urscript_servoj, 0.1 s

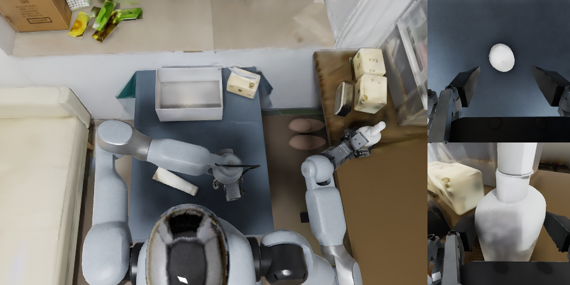R joints -79 50 44 112 56 -15 66, 415 -653 200, 48 -83 -27, -87 -50 -1, 78. L joints -21 -85 74 -107 6 21 74, 270 -115 68, 1 -5 -100, -18 98 -5, 71. Camera 24 -37 1258, 34 -2 -94, -4 -100 1
servoj([-1.3761, 0.8699, 0.7765, 1.9588, 0.9778, -0.2570, 1.1501]) # right
rq_move(53) # right
servoj([-0.3600, -1.4880, 1.2906, -1.8622, 0.1036, 0.3659, 1.2872]) # left
rq_move(70) # left

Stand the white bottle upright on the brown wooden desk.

servoj([-1.3780, 0.8755, 0.7662, 1.9469, 0.9712, -0.2460, 1.1454]) # right
rq_move(159) # right
